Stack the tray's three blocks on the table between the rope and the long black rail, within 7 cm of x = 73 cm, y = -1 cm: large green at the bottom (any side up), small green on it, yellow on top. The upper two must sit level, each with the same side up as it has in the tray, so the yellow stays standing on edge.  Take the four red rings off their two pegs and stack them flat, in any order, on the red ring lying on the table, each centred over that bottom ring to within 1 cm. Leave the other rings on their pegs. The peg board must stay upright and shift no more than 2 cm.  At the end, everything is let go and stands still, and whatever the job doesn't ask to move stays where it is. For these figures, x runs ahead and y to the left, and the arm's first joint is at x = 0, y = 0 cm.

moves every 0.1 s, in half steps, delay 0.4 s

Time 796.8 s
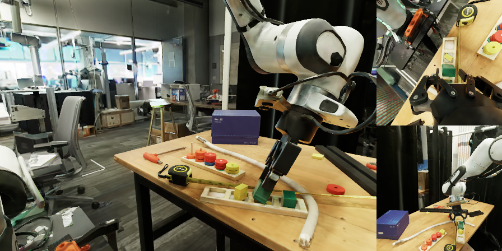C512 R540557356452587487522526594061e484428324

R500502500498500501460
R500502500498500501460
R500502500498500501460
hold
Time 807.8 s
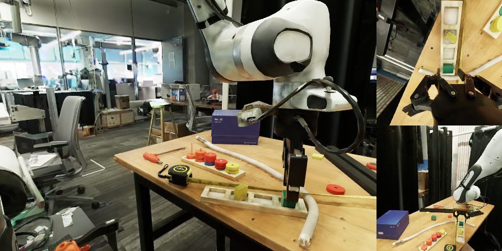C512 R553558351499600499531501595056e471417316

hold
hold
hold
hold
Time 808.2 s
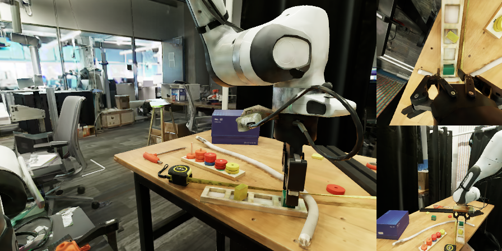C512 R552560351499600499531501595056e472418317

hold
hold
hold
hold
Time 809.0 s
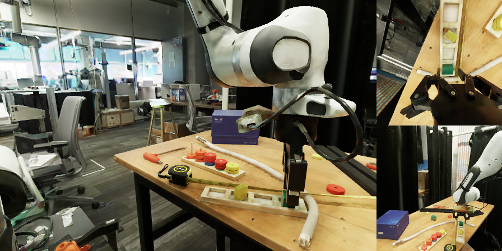C512 R553560351500600500531500595056e472418317

R497498499500500500466
R497498499500500500466
R497498499500500500466
hold
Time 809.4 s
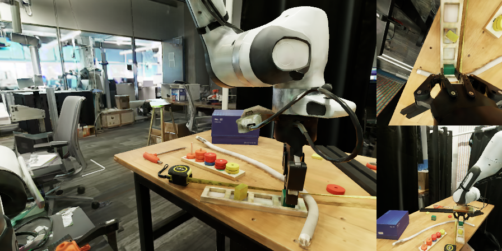C512 R553560351500600500531500595034e472418317

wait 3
R495490498
R491482495
R491468495
R492454497
R495432498
R496418495
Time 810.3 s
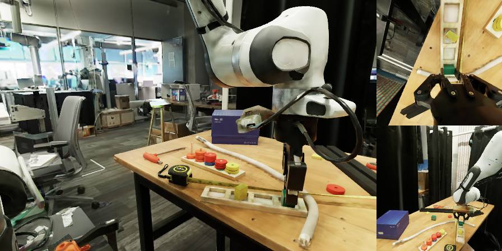C512 R553560351500600500531500595034e472417316

R510414524
R525414557
R548436601
R567458631494502500490
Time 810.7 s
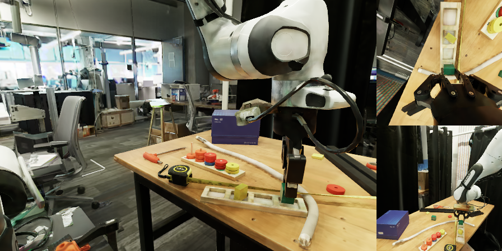C512 R552556351501600501530498595034e469416314

R579482651492502501490
R588502661493504503490
R594512665493504503490
R596516666493504503490
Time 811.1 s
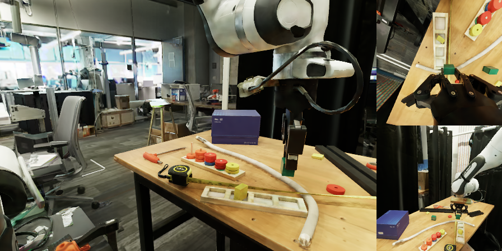C512 R556542362502600503529496596034e467415314

R590518651493504503490
R583520639493506505490
R568528613493506505490
R558534593494506502490
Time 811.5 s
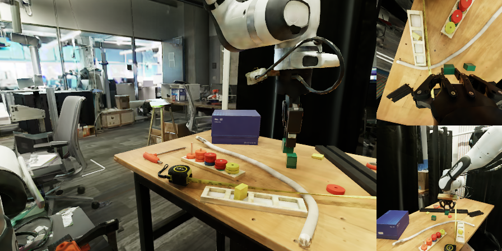C512 R566540384502600503528497596034e474422325

R542540565494504502490
R529544544494504502490
R518540529495504504490
R510536520495506504490
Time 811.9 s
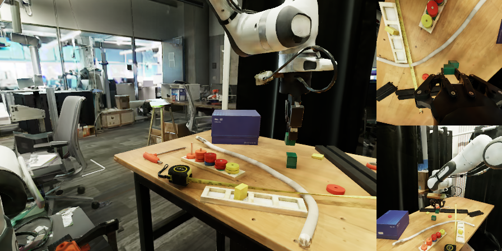C512 R574542400502600502528498596034e482432334

R506528515497506503490
R505522513497506503490
R505518513
R507514512
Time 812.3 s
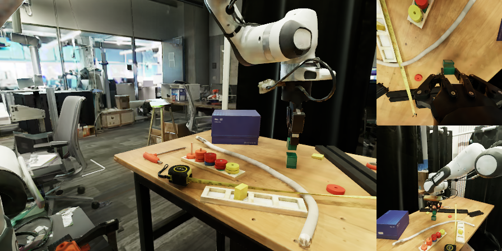C512 R578548405502600501528498596034e486440339

R507512512
R506510510
R506508510
R504506509
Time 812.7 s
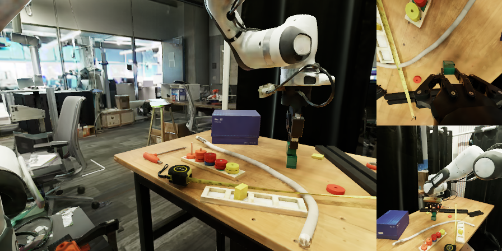C512 R578551405501600501529499596034e487441340

R503504507
R500502504
R499500503
hold
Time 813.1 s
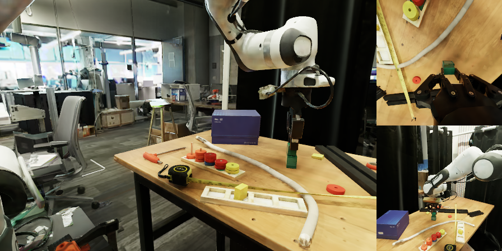C512 R579551406501600500530499595034e487442341

hold
hold
hold
hold
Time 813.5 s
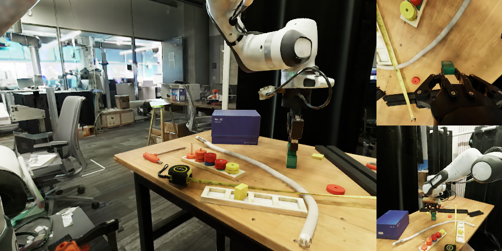C512 R579552407500600500531500595034e488444342

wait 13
R499498498500498500522
R499498498500498500522
R499498498500498500522
R499498498500498500515
R499498498500498500506
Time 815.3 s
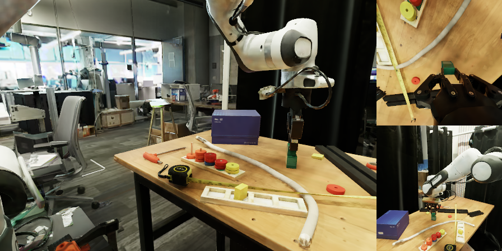C512 R579552407500600500531500595034e488444342

hold
hold
hold
hold
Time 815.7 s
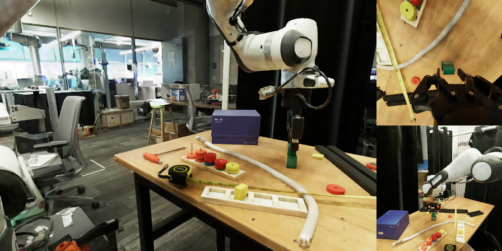C512 R579552407500600500531500595056e488444342

hold
hold
hold
R497492497
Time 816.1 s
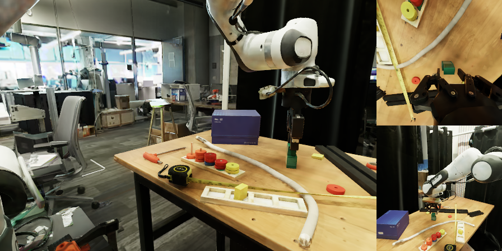C512 R579552407500600500530500595056e488443341

R496482495
R496466495
R496454495
R488438487498496501500
R483428481497492499500
R457436453497474499481
R431448427497458499481
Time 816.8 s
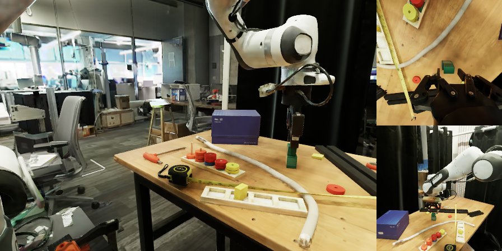C512 R579548407500600501530499595056e487441340

R404470403497444499484
R391486393498438496494
R385496387500434496500
R382500386500432496500
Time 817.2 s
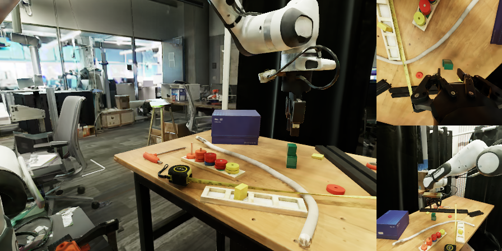C512 R575539403499600501520500598043e483434335

R384500386502432495500
R388498386502432495500
R393498386502434495500
R396500389504434494500
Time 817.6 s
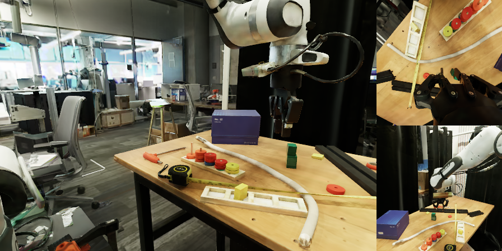C512 R559538388498600499487501599037e473422325

R410508403504442494500
R421516413504448494500
R446526436504466494500
R467532455504482494500
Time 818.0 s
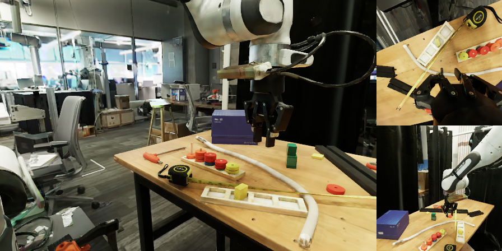C512 R542539372498600498453500588037e462413312

R490534476504492494500
R507534491501498493500
R519520499501500493500
R525510503501500493500
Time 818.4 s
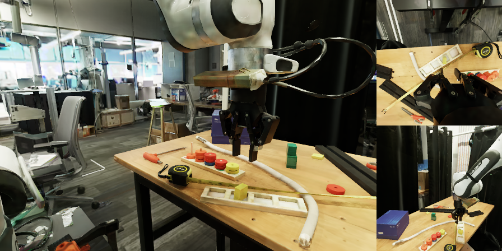C512 R530544361497600499435499576037e455409304

R528504506502500495500
R529502508
R529502508
R529502508
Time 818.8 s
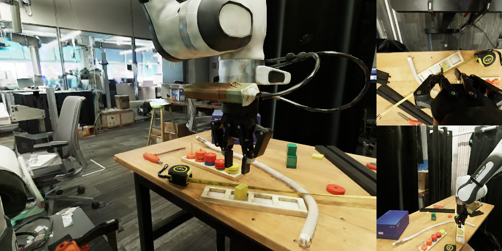C512 R527548358498600500434499575037e454409303

R526502505
R521502504
R517500504
R510500503
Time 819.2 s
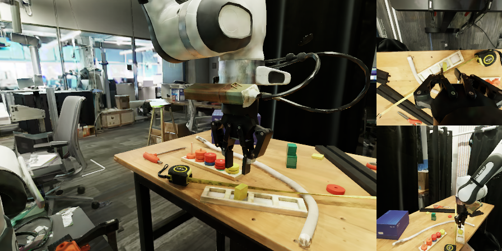C512 R528548359499600501434499575037e454409303

R505500502
hold
hold
R497498499
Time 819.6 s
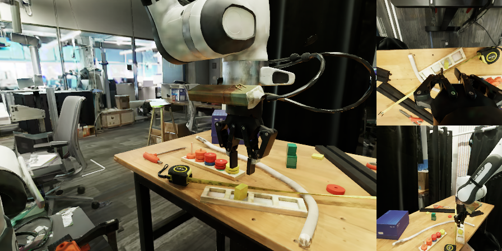C512 R530548359500600501434499575037e455410304

R496498500
R496498500
R496498500
R496498500
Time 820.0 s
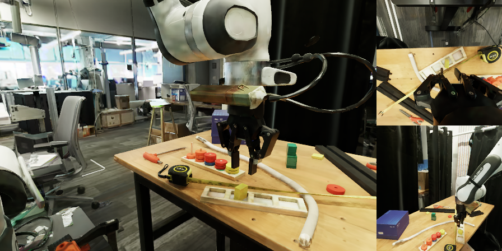C512 R531548359500600501434500575037e456410305

R496498500
R496498500
R496498500
R496498500
R497498499
R497498497
R497498497
R494516496500496500500
R491528495500492500500
R491540493500490500500
R494538496499492498500
R500540500501494497500
R503536503
R505534502
R505532502
R506532504
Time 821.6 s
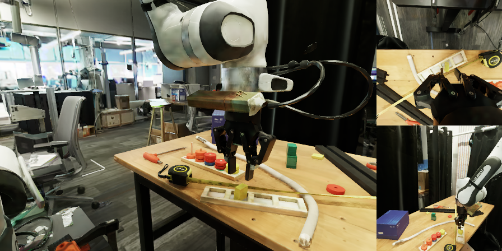C512 R529552358499600499431500573037e457410306

R506532504
R506530504
R504524505
R504518505
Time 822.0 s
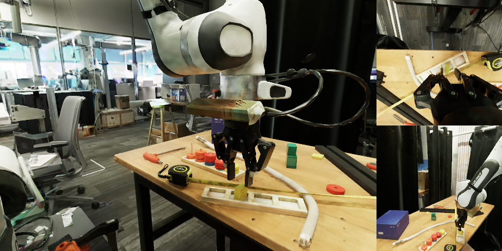C512 R529555358500600499430501572037e459411308

R505514507
R505510507
R505510507
R502510506
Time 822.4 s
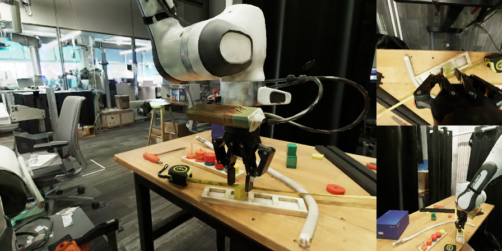C512 R529557358500600499430501572037e460411309

R500508504
R499506503
hold
hold
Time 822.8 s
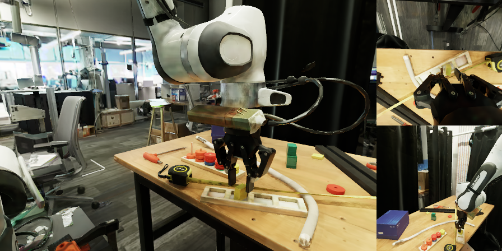C512 R530558358501600500430501571037e461412310

hold
hold
hold
hold
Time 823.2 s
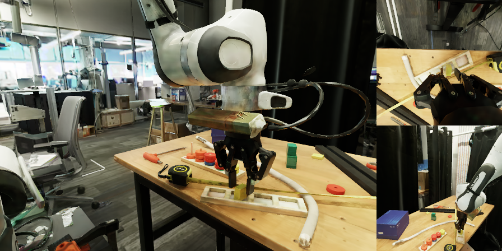C512 R530559358501600500430500572037e461412311

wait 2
R499498498500500500463
R499498498500500500463
R499498498500500500466
R499498498500500500476
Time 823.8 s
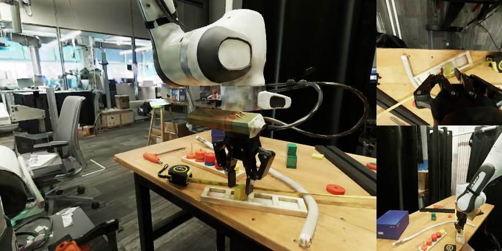C512 R529559359501600500430500571037e461412311

R499498498500500500484
R499498498500500500484
R499498498500500500484
hold
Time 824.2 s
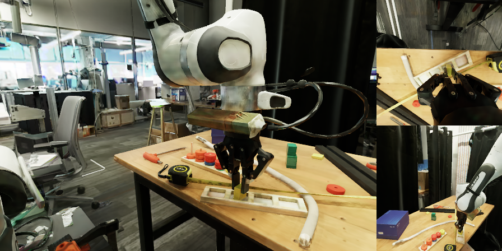C512 R529559359501600500430500571016e461412311

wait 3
R497490497
R496480495
R495468493
R493456494
R493438492
R494424492496496502490
R504400498496490502490
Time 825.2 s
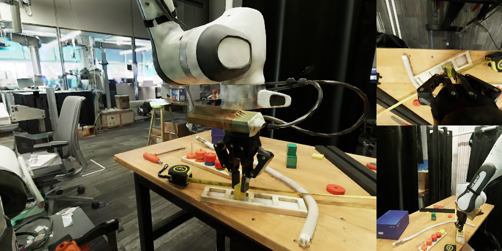C512 R529558359501600501430500572016e460411309

R513382505496484502490
R552396542496476500490
R587420575496472500490
R615458602496468500490
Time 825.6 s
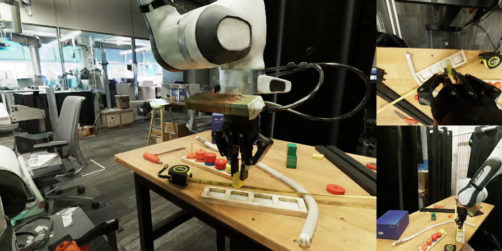C512 R529550359501600502429499571016e456410305

R629492620493468503490
R636516632492468506490
R642528641492468506490
R645530644492466506490
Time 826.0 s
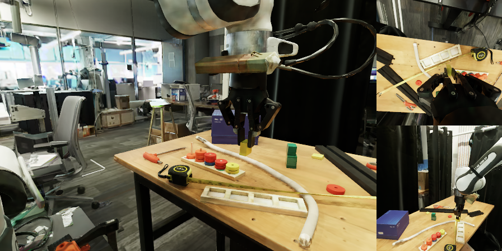C512 R535533365502600504422499563016e452409301

R645528644493466505490
R635528633493470505490
R625528620493474505490
R603538598495480504490
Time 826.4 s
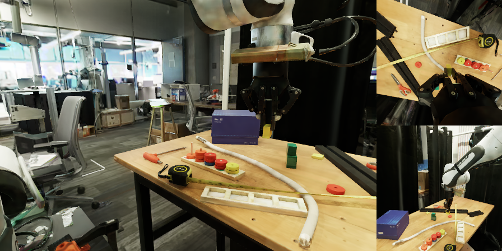C512 R552530381502600503413501549016e463414313

R585544582495486504490
R561554559495492504490
R542558543495496504490
R525556529
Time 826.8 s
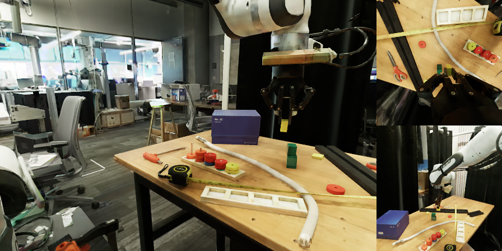C512 R569531398502600502407501536016e477425327

R515550520
R509542516
R508536514
R508532514
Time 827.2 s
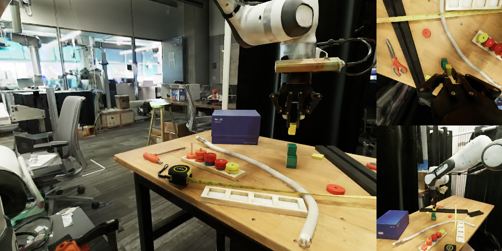C512 R577536405502600501405501532016e484434334

R508530514
R506528515
R506526515
R506524515
